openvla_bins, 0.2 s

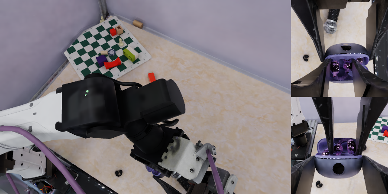R 48 166 448, -84 -53 8, 52 -77 37, 65. L 40 144 438, 54 66 52, -54 75 -39, 29. Camera 753, 1 -40 -92

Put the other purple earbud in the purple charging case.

128 128 128 128 128 128 69 128 128 128 128 128 129 0
